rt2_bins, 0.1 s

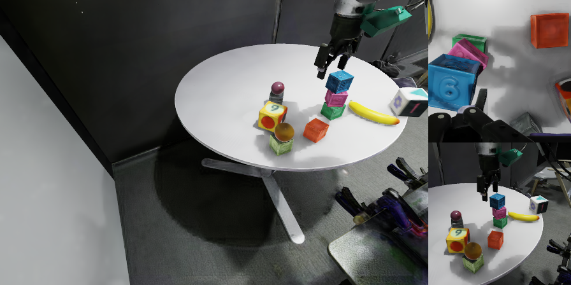R 540 -12 202, 1 -1 -100, -10 100 -1, 88. Camera 142 540 540, 66 -24 -71, -42 -90 -9

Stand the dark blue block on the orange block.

0 131 114 129 128 128 126 0
